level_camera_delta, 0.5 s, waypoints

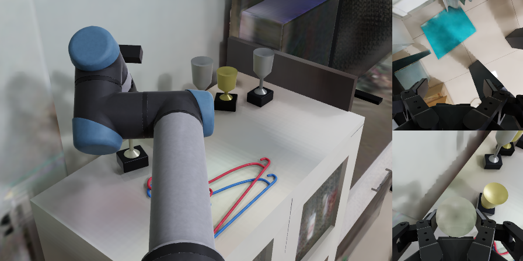R -144 564 889, 7 80 60, 99 0 -11, 52. L -515 715 -47, 1 100 1, 91 -1 41, 85. Camera 724, 0 57 82, 100 0 0

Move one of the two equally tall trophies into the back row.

R500488505500499500483 L500500500
